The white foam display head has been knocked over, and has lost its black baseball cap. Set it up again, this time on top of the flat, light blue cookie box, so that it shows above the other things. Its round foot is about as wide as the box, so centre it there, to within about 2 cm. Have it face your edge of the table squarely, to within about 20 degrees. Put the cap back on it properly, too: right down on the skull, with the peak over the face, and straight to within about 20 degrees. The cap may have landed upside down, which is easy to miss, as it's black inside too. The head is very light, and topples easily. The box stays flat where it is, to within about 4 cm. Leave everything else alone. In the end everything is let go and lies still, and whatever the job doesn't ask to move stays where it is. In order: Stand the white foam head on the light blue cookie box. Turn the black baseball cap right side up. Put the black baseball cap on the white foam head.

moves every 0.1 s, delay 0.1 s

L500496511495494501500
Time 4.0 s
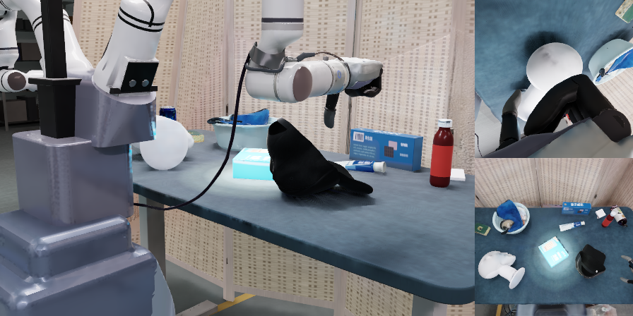C512 R554524500496573568554445563102e516456429 L403536639572570495549455575099e340466592

L499492522490488501500
L498489528489486501500
L498491526489486502500
L498493523489486502500
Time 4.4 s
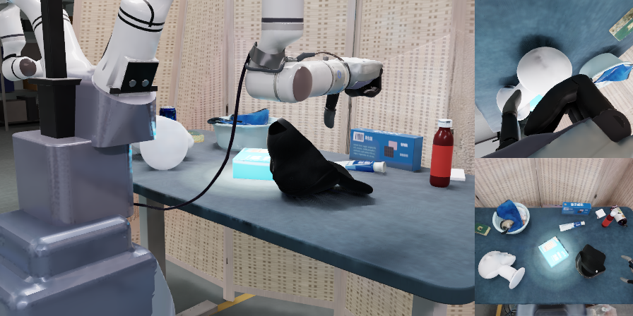C512 R554524500496573568554445563102e516456429 L402534646572570496538465586099e342459594

L498494522488486502500
L497497519488486502500
L497498517489486501500
L496501513488486501500
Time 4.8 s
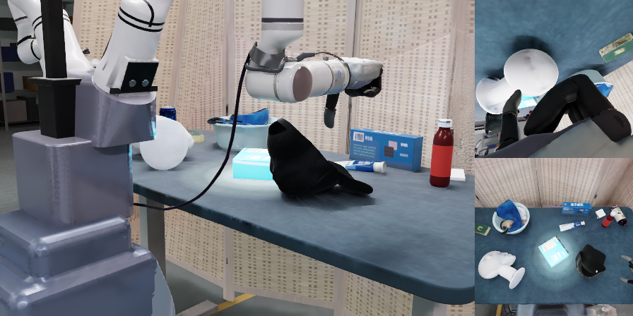C512 R554524500496573568554445563102e516456429 L401532655570571499518483597099e348446596

L497502511488486501500
L498503508488486501500
L498504505488486501500
L498504502488486501500
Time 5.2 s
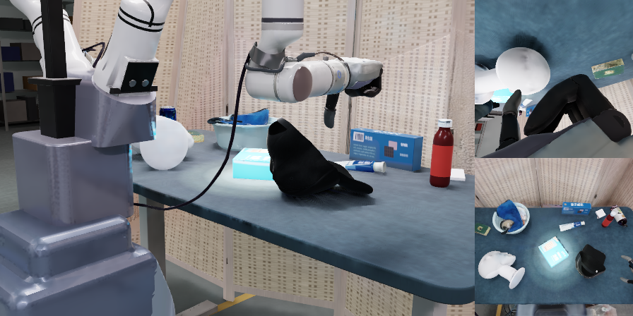C512 R554524500496573568554445563102e516456429 L399534659569573501500498600099e354440598

L498504500488486501500
L498505497488485501500
L498505496489485501500
L500505493489485501500
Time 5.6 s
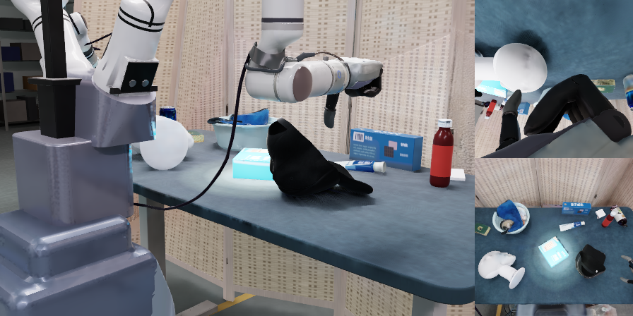C512 R554524500496573568554445563102e516456429 L397536659566575502478517596099e363433599

L500505492488485501500
L502505489488485500500
L503505487489485500500
L504506484488486500500
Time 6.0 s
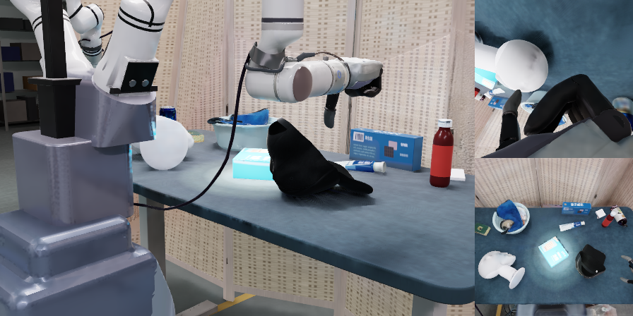C512 R554524500496573568554445563102e516456429 L397539656564577503461530587099e370430600

L505506483488485501500
L506505481489484501500
L508506479488485501500
L509505477488485501500
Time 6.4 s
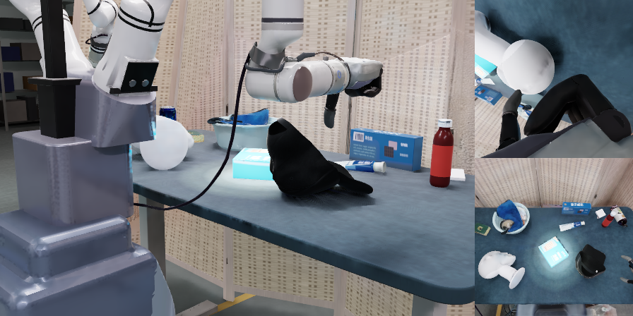C512 R554524500496573568554445563102e516456429 L398541647562579502442544569099e377429601

L511504476489485501500
L513504474488486501500
L515504473488486501500
L517503472488485501500
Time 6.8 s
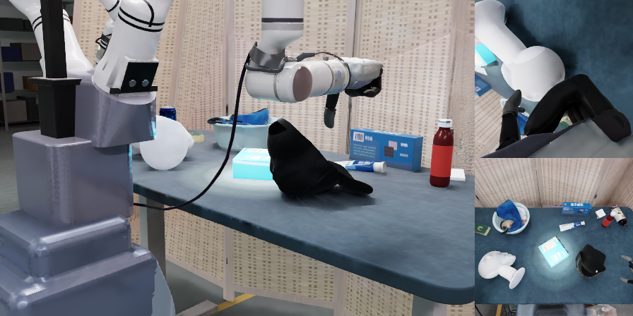C512 R554524500496573568554445563102e516456429 L403543638560580502429552547099e383432604

L518503471488486502500
L520502471488486502500
L522502469487486502500
L523502470488487501500
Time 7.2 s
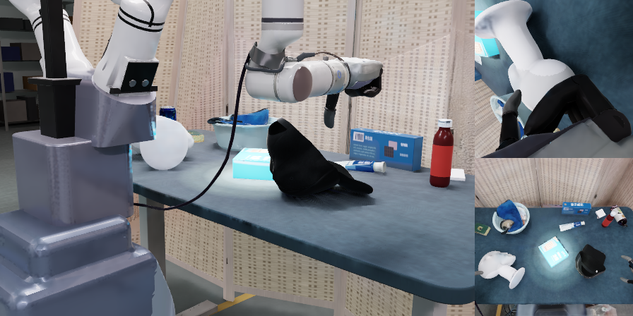C512 R554524500496573568554445563102e516456429 L410544627558581501420556522099e390437606

L524502470488487501500
L515501481492492501500
L517502482493492501500
L522503479491489502500
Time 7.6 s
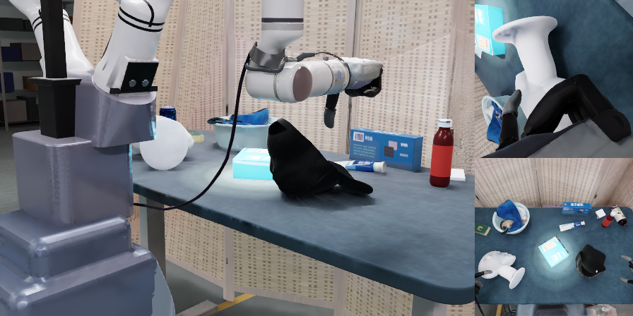C512 R554524500496573568554445563102e516456429 L418545617557582499418557501099e396444607

L519503481492493501500
L516505484494494501500
L517507486494493501500
L519507484494494500500
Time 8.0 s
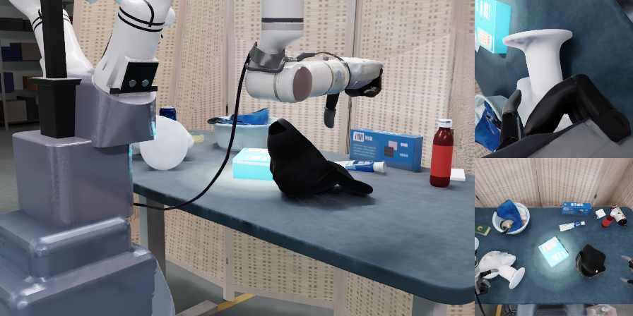C512 R554524500496573568554445563102e516456429 L426546611556583498418555486099e402450608

L510504491497497500500
L508504494498499500500
L508506496498498501500
L509507494
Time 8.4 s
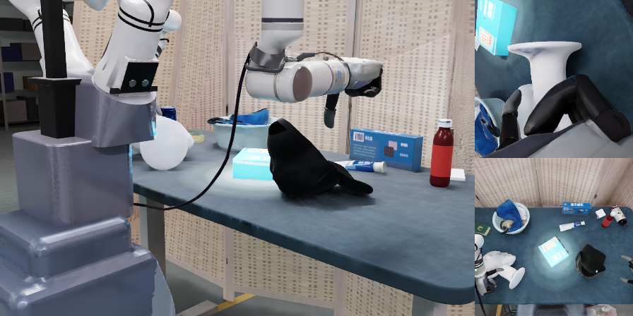C512 R554524500496573568554445563102e516456429 L431549608556583497419554479099e406455607

L507505495498499500500
L506504496
L505504497499499500500
L506504496499499500500
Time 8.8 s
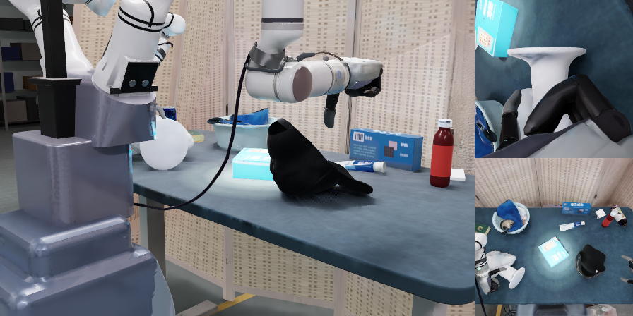C512 R554524500496573568554445563102e516456429 L433551606556583496419554477099e408458607

L506504497499498500500
L504503497
L501501498
hold
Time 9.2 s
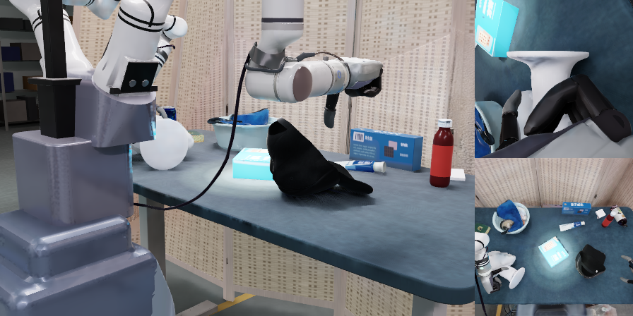C512 R554524500496573568554445563102e516456429 L435552605556583497419553475099e410460606

hold
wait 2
L506507500
L510513500
L508512498499501501500
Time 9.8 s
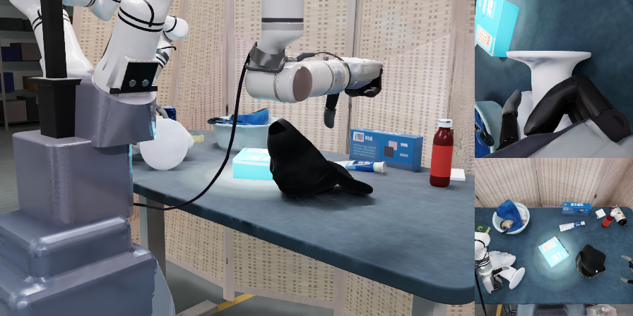C512 R554524500496573568554445563102e516456429 L437554605556583497420554474099e411462606

L506509498
L505509499
L504508499
L503506499
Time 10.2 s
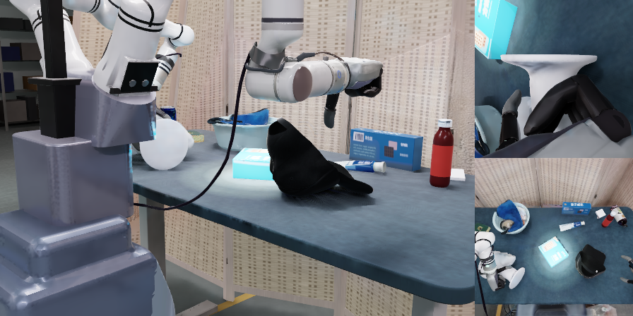C512 R554524500496573568554445563102e516456429 L440558605556583496419553474099e416467603

L503506499
L502506499
L502506499
L502505500
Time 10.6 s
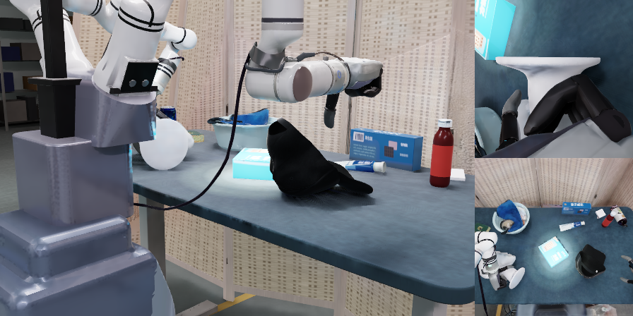C512 R554524500496573568554445563102e516456429 L441560605556583496419553474099e419471601

L501503500500501500460
L499501500500500500460
L498501500500500501460
L498501501500500501460
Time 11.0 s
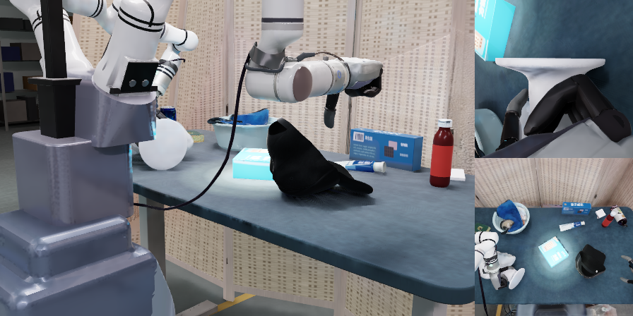C512 R554524500496573568554445563102e516456429 L442561604556583495419553475073e420472600

L498501500500500501460
L498501500500500501460
L498501501
L498501501
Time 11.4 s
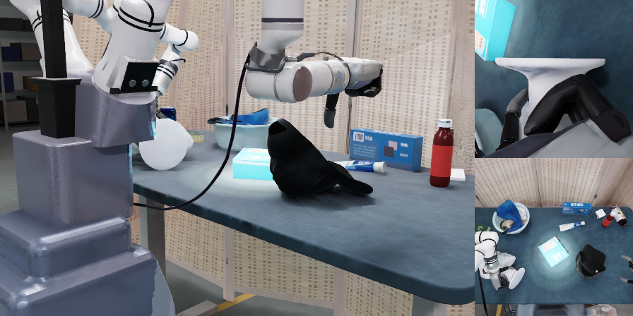C512 R554524500496573568554445563102e516456429 L442561604556583495419553474073e420473600

Le498498502
Le497497502
Le497497503
Le497497503
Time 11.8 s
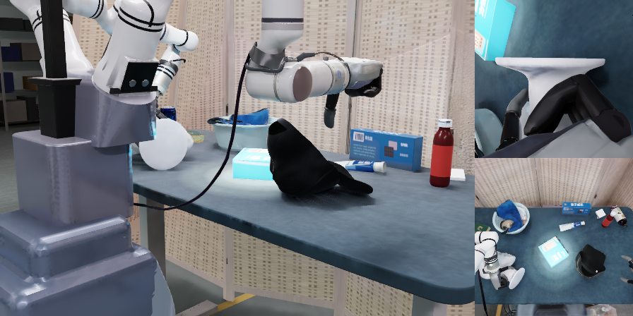C512 R554524500496573568554445563102e516456429 L442561604556583495419553474073e421473599

Le497497503
Le497497503
Le497497503
Le497497503
Le497497503
Le497497503
Le497497503
L499489503502502498490e489481510
L500477506503504497490e482468516
L503473513504506493490
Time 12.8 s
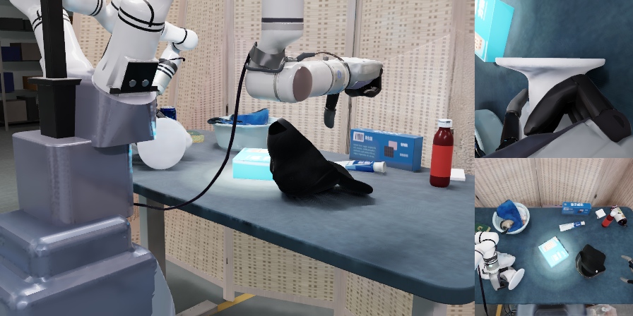C512 R554524500496573568554445563102e516456429 L441561604555583495419553476073e419471601

L506479515505508491490
L506486518506510490490
L507489520507511488490
L509492520507512488490
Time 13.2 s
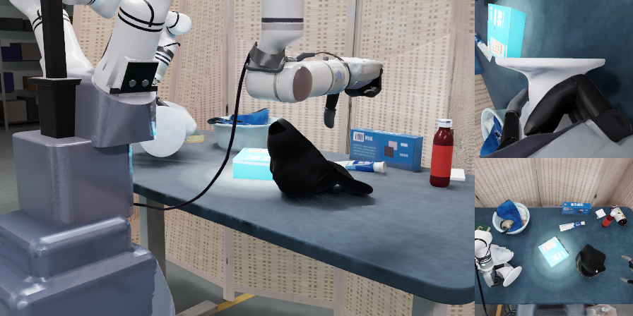C512 R554524500496573568554445563102e516456429 L442552610564576493423564492073e411458606

L511493519507512488490
L513494517508512487490
L514493516508512487490
L516493515508512487490
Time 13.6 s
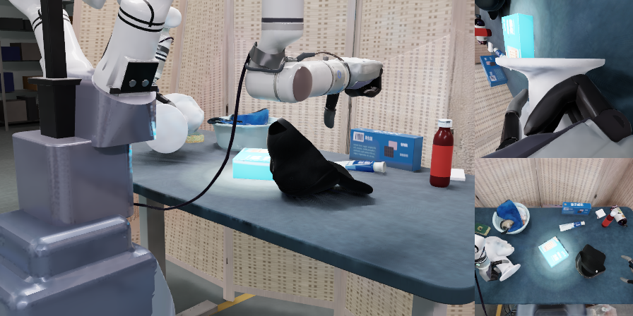C512 R554524500496573568554445563102e516456429 L445550617574566487435575512073e403452608

L517494513507512487490
L518494511507512487490
L519493511508512488490
L520492509508512488490
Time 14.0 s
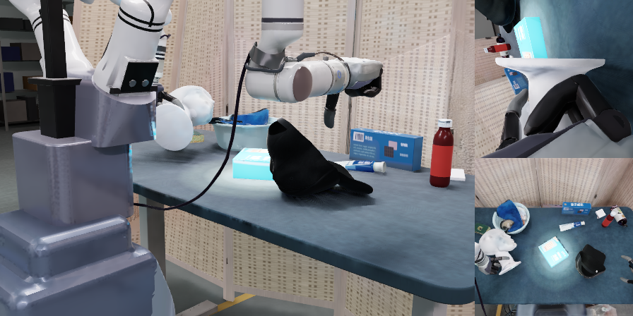C512 R554524500496573568554445563102e516456429 L451549621581554479453583530073e397449609

L521492508508512487490
L521492506508513487490e485502503
L522492505508513487490e486504503
L522492504507512487490
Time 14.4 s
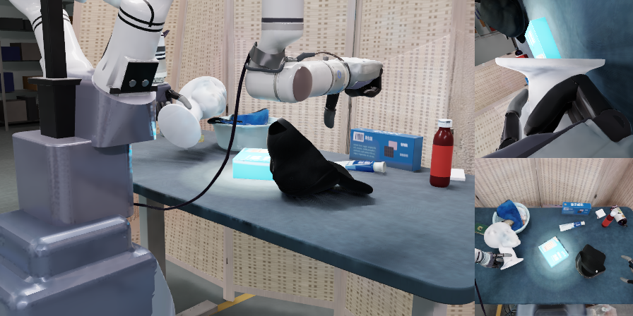C512 R554524500496573568554445563102e516456429 L459547623585543469474585547073e392449609

L522492503507512488490
L523491501508512488490
L524491499508512487490
L524491498508513487490
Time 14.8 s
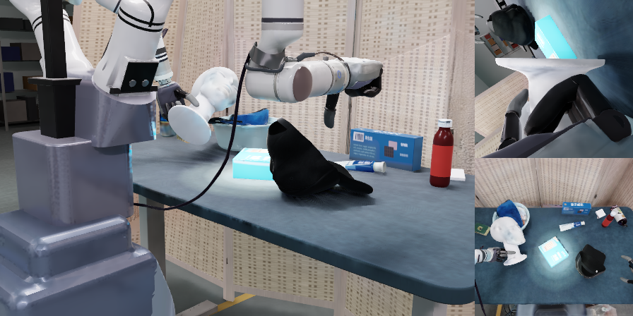C512 R554524500496573568554445563102e516456429 L467545623584533457497582558073e388450610

L524491497508513488490
L525492494507513488490
L525492492507513487490
L525492491507512487490
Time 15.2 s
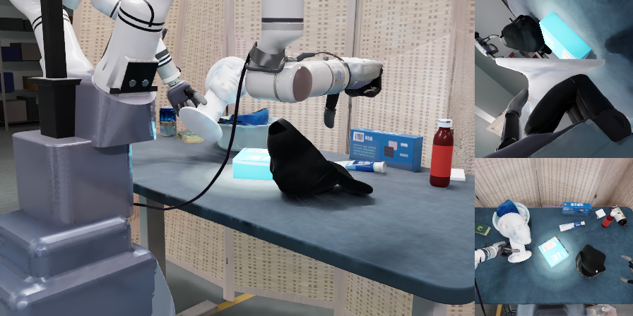C512 R554524500496573568554445563102e516456429 L476542621580525445522573564073e386453610

L525492490508512487490
L525492488508513488490
L523492487508514488490
L524492487507512487490e500521501
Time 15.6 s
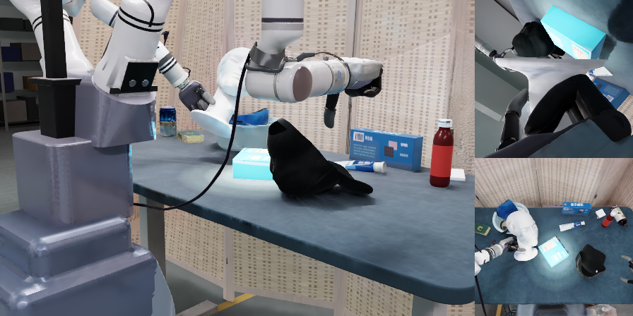C512 R554524500496573568554445563102e516456429 L485540616572519433546560565073e386459611

L524493486507512487490e502521500
L523494484507513488490
L524493483506512488490
L524493480507512487490e515514498
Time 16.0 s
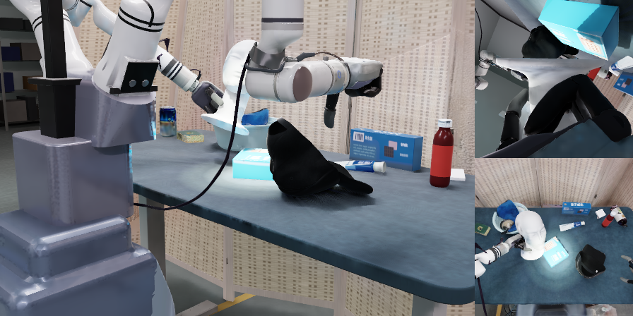C512 R554524500496573568554445563102e516456429 L494539610561515422566544560073e388465611

L524494478508513487490e514517497
L524496478506511488490
L523498476508513488490
L524499474507513488490
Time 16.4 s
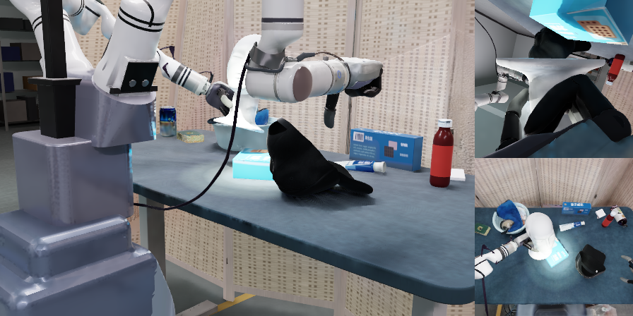C512 R554524500496573568554445563102e516456429 L503538601549514414582526551073e395471610

L522500475507512489490
L514500483504508493490
L511502488503506494490
L512504490504505494490e511517492
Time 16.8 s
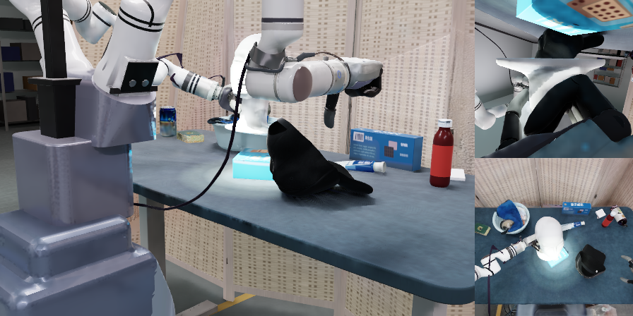C512 R554524500496573568554445563102e516456429 L510539592538516409591512540073e403477607

L512504487504505495490e510516491
L509501491502504496490
L507502497501502497490
L505504497502502497490
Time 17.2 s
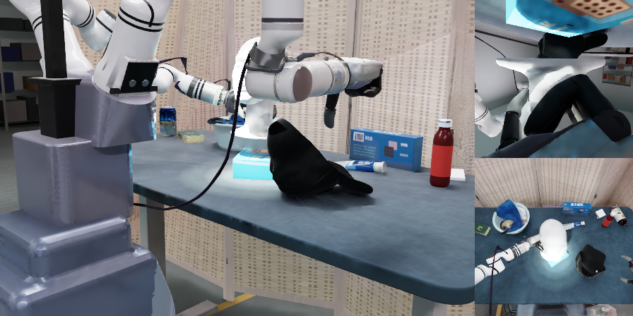C512 R554524500496573568554445563102e516456429 L513541588533517407594505534073e407483604

L505504496502501497490
L505503497501501498490
L505502498500501498490
L505503499502502498490
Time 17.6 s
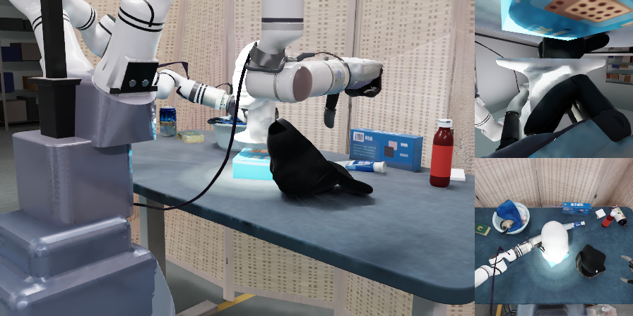C512 R554524500496573568554445563102e516456429 L515543586531518407595503532073e409486602

L504502498
L503500500
L502498501
L502497502
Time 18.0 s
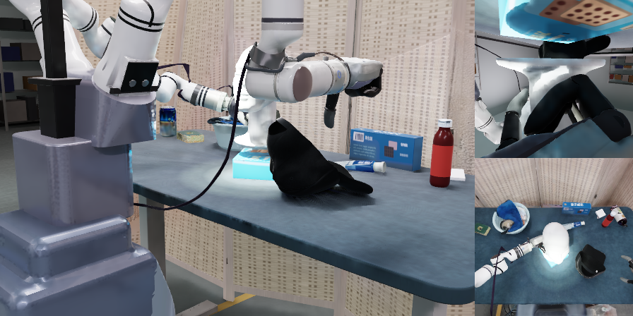C512 R554524500496573568554445563102e516456429 L515545585529518406595501530073e411487600

L502497503
L503497505
L502498503
L501498500
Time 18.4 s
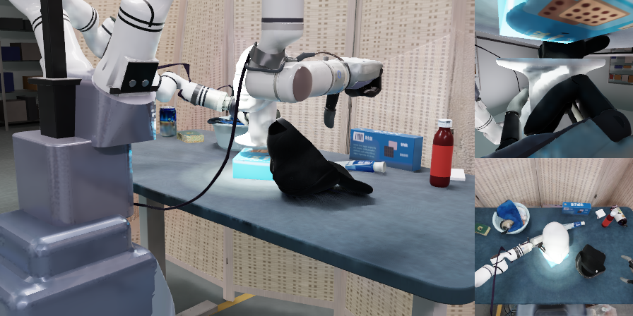C512 R554524500496573568554445563102e516456429 L515544586530519406595501530073e411487600

hold
hold
hold
hold
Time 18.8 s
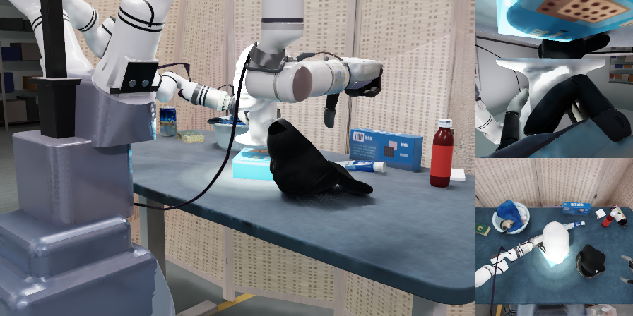C512 R554524500496573568554445563102e516456429 L516544585530518406595501530073e411487600

L502507503500498499490
L503514505499496499490
L501511501
L501509499499499499490
L502509501499498499490
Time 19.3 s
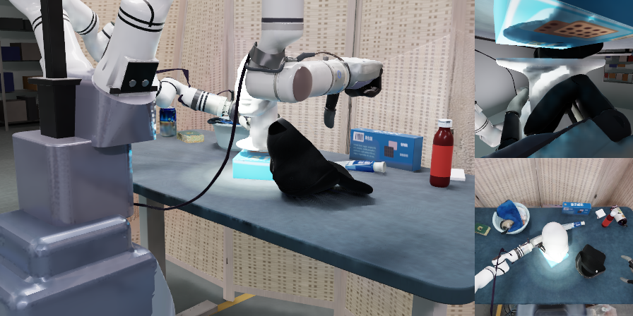C512 R554524500496573568554445563102e516456429 L516548587533518407594501534073e411491598

L501511498
L501505497
L500505498500500500490
L500506497
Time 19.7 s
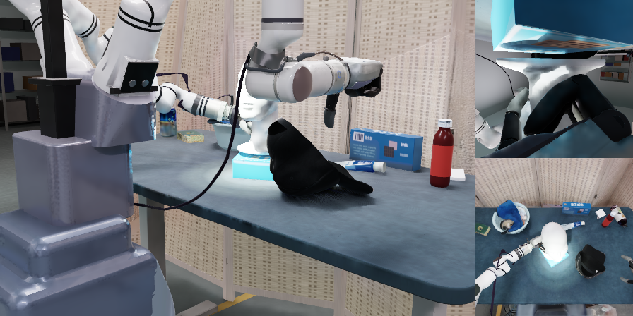C512 R554524500496573568554445563102e516456429 L517551589536517408593500537073e413494595

L500507498
L500507497
L500507495
L500505495500500499532
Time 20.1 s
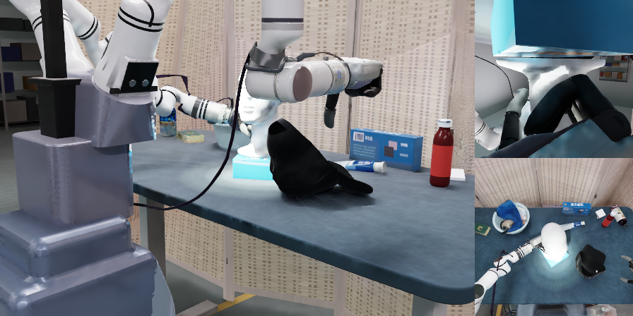C512 R554524500496573568554445563102e516456429 L517553589537517409593500537073e414496593

L500502496500500499532
L499502497499500500523
L499502498500501501506
L500501498
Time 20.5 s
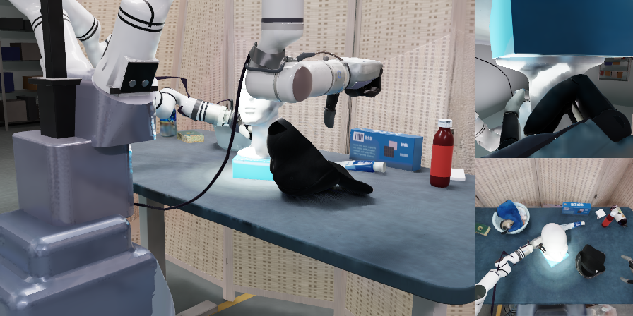C512 R554524500496573568554445563102e516456429 L517554589537516409593499537092e415498592

L500501498
hold
hold
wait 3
L500499499500494500500
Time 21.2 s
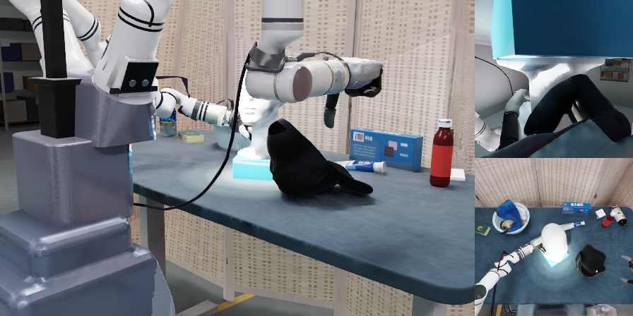C512 R554524500496573568554445563102e516456429 L517554588536517408593500537092e414498592

L499497499501489500500
L499494503498485501500
L499494508498484502500
L499495505497484502500
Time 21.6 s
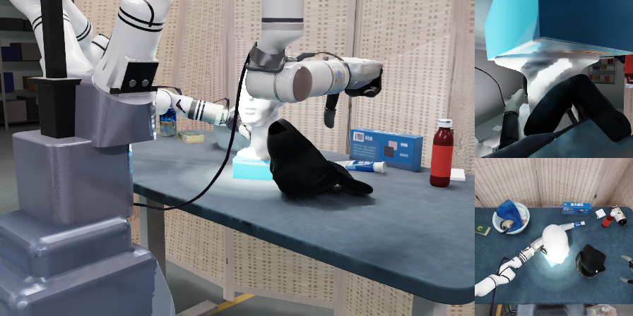C512 R554524500496573568554445563102e516456429 L517553587548522415588497548092e403501594

L499495502496485501500
L499495502493490500460
L498498503494495499460
L498500503499499500460
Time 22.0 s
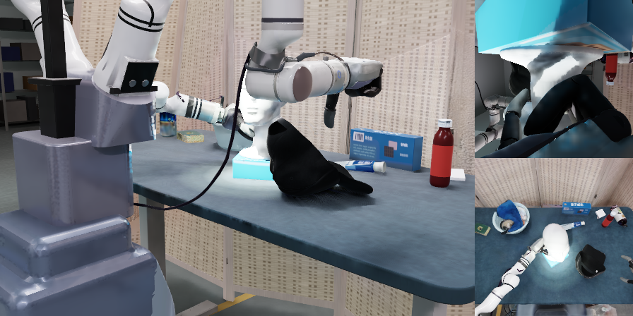C512 R554524500496573568554445563102e516456429 L517552587560520422579500561076e393517578

L499500501500500500460
L499500502500500500460
L500500501500499500460
Le500502497
